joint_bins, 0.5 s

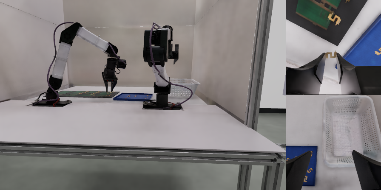R joints -11 34 47 -38 -6 -2, 233 -332 236, 90 -7 -43, -8 -100 0, 94. L joints -63 107 79 -65 -25 -91, 182 32 58, 34 25 -91, 47 -88 -7, 27. Camera -890 -273 226, 98 8 -18, 8 -100 0

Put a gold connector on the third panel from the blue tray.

128 128 128 128 128 128 253 168 79 74 163 134 202 54
